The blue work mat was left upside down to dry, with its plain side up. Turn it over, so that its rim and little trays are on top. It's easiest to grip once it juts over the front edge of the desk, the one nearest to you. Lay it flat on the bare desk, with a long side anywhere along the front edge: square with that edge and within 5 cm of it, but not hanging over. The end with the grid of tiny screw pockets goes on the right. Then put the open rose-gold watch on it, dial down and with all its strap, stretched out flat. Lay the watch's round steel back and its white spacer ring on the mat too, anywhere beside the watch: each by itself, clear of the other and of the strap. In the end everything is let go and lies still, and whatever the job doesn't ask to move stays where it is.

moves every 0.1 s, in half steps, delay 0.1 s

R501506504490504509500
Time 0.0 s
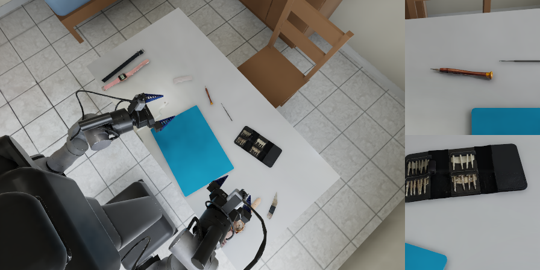C576 R530683252553557562574503433104e457679177 L463686332583529547549498413103e352677262

R500512506481506520500
R501514516470508532500e611462556
R505520517460512539500e678418522
R506518521456512540500
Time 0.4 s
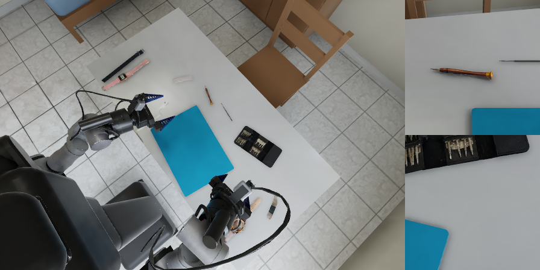C576 R529687254543576548569507428104e472672185 L463686332583529547549498413103e352677262

R511524509452512542500
R514528511455516539500e593374566
R507530523460522535500e543402596
R502548541475536522491
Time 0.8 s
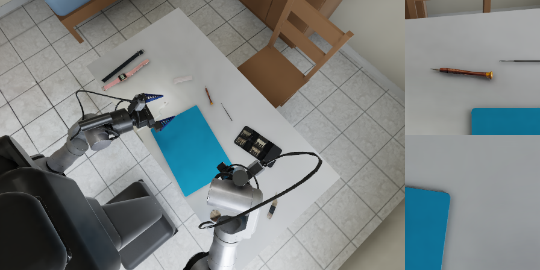C576 R529692258519597518560503420104e500648192 L463686332583529547549498413103e352677262

R493562561489548512491
R483574568495552504487
R486574571499554496491
R486556552499538498492e471484557
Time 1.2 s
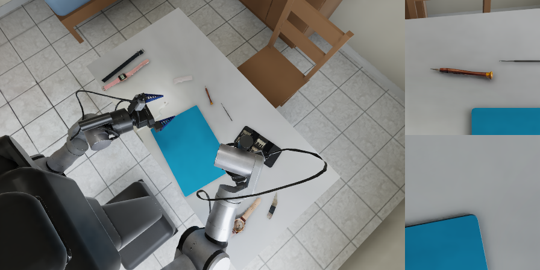C576 R528705271516599505527500404090e497642210 L463686332583529547549498413103e352677262

R491536532500524500500e484478538
R503514511499512496500
R499506502
hold
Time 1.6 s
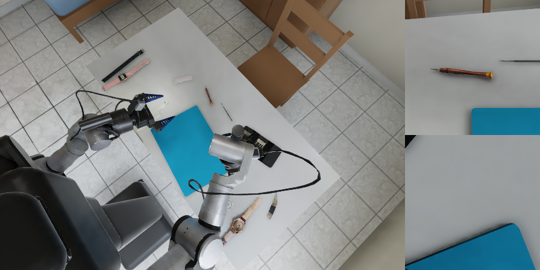C576 R527712277517598502512500401085e493640217 L463686332583529547549498413103e352677262

hold
hold
R500508500
R501518498
R500534494
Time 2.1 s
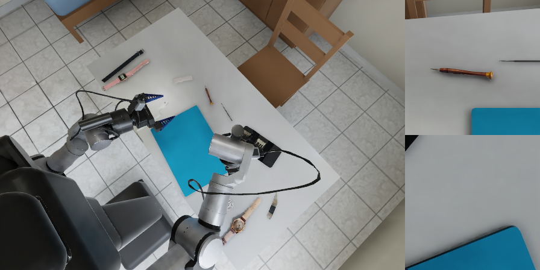C576 R527713277518598503512500401085e493640218 L463686332583529547549498413103e352677262

R500544492
R500534492
R501522496
R499516498
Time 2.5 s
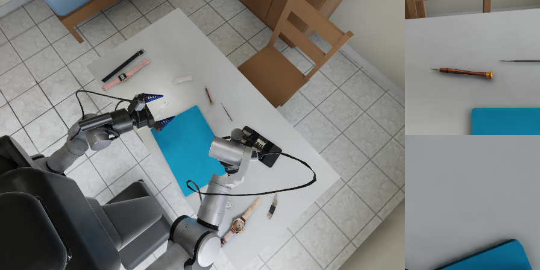C576 R527719276518598502512500401085e492642218 L463686332583529547549498413103e352677262

R498512499
R499510498
R499508498e506492500
R499506498e506492498
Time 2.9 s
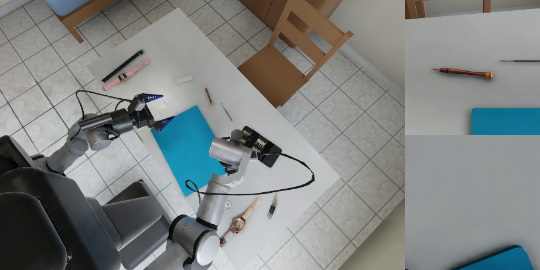C576 R527721276517598503512501401084e491642218 L463686332583529547549498413103e352677262

R505500496
R503500497
R503500497
R503500497
hold
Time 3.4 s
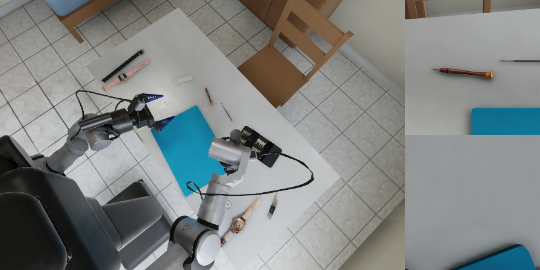C576 R527722276518598502512500401084e492641218 L463686332583529547549498413103e352677262

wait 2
R500502500
R500504500
R500504500
R498504499
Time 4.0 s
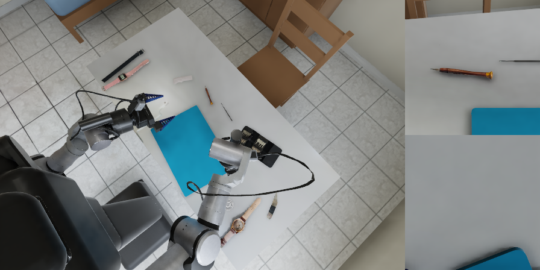C576 R527722276518598502512500401084e492641218 L463686332583529547549498413103e352677262

R498504499
R498504499
R498504499
R498504499
R498504499
R498504499
R498504499
R498504499
R498504499
R498504499
R498504499
R494502500
R490502501
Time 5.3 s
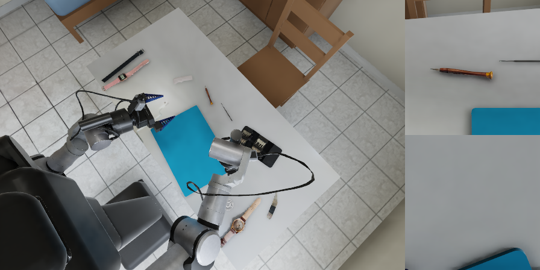C576 R527722276518598502512500401084e492641218 L463686332583529547549498413103e351677262

R477502501500502506500
R466500500498504509500 Le481492527
R459500496499506511500 Le478492532
R455500495500506515500
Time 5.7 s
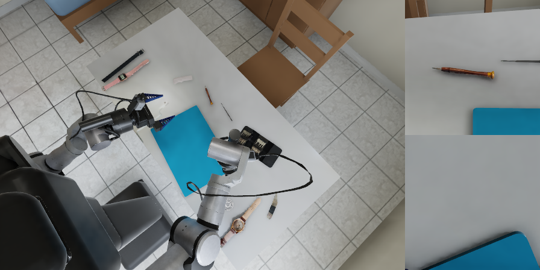C576 R523722276515599501509500400084e492642217 L463686332583529547550498413103e350676264

R455500495501508516500
R457500494498508515500
R455500497500508515500 Le484492524
R453500497500508515500e507502489 Le483492526
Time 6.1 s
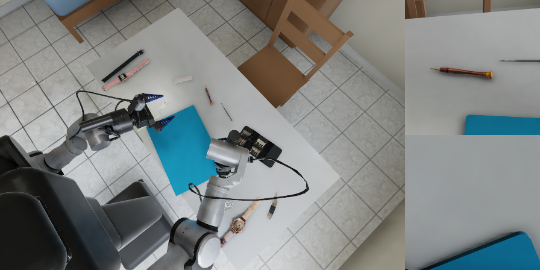C576 R515722274505600500503500400084e492644216 L463686332583529547550498413103e349676265

R453500497501506510500e508504485 L490506488493498496500
R461500495499506502500 L479510479483496491500
R457500496499506502500 L460520464468492483489
R458498498501506502500 L446526453460488477489
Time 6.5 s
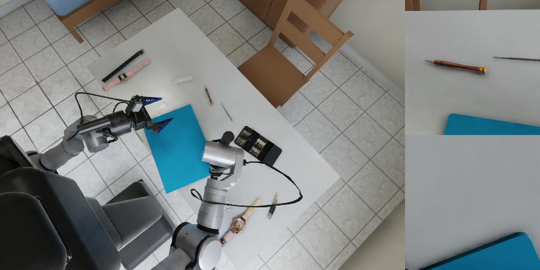C576 R507722273500600500497500400085e493646213 L460687328584528546551487415101e344674263

R456498499501506502500 L439532449457486475487
R456500499500506500500 L442532446455488476492e432448460
R456498501500506500500e507502489 L442534444455490476489e432442475
R453498504501506502500e508498491 L443532442455492476492
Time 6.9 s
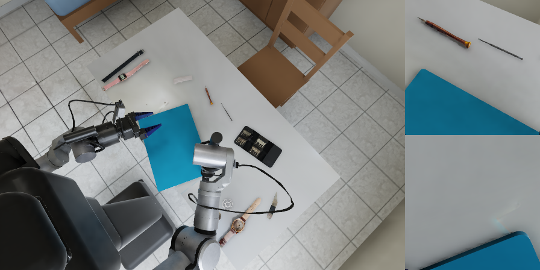C576 R499722273499600500490500401085e492649210 L449692319585526546552453429085e333665252

R461498501500504500500 L441538443453490476488
R457498503500506500500 L443536442456490478491
R455498503500506500500 L442538438454490478488
R453498504502504501500e503498497 L442538438453492476492
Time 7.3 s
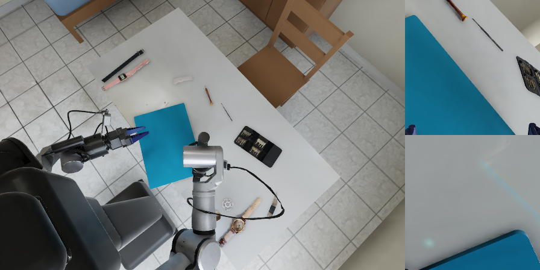C576 R491722273500600500484500401085e492650209 L437697308586523545545424453070e321653251

R457498504501506502500e506494498 L441538436453492476489
R463498503500504500500 L443538436453492476492
R468498505 L443536436453494476488
R476500503500500500500 L443536436455494476492
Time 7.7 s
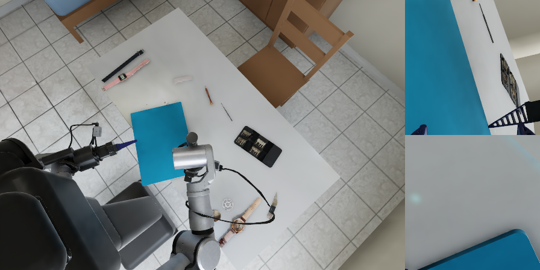C576 R484722274499600500479500402085e492649209 L425703298586521546531406485057e315645258

R488492502e511484503 L454544445467494474489
R490486501e517476501 L462552451479496473493
R504468501 L475564466494498475491
R506456500 L484570474505500475494
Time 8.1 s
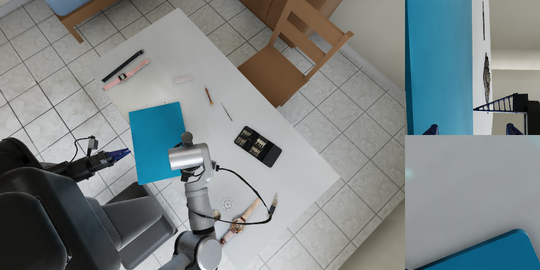C576 R481720273499600500479499402085e494647209 L416712290586512549512401504044e317649262

R506454500 L490552482505502482495
R506460500 L493538485503504489500
R505476503e516476499 L497516489500504494500
R503490503e512482498 L498506488498506499500
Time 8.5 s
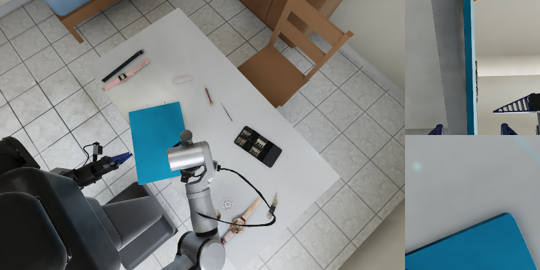C576 R482713273499600500479500402085e496644209 L415721288586500552501400499038e327661260

R504496501 L499498490498506499500
L499498490498506499500
R502496501 L497498490498506499500
R502496501 L497498490495506497500
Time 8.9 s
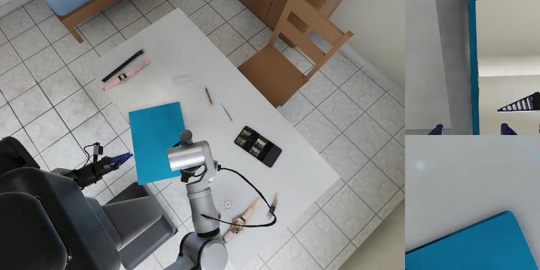C576 R482712273499600500479500402085e497643209 L415722288586500551501400499038e327662260

L498498494
L499500496
hold
hold
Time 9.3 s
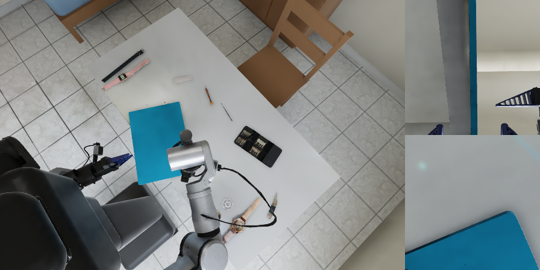C576 R483712273499600500479500402084e497642209 L415722287587500550500400500038e327661261

hold
hold
R513496481501492498500 L507498502
R524494461504484493500 L514498504
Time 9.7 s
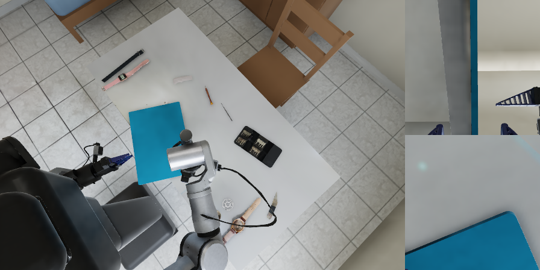C576 R483712273500600500480500402084e498642207 L415722287587500550500400501038e327661261

R541490429504474486500 L526498511502502499492
R553486407505462482500e550472402 L534500517502502499492
R561484396504458480493e548462388 L539498518500500500490
R559484397505458482493 L538496516500500500493
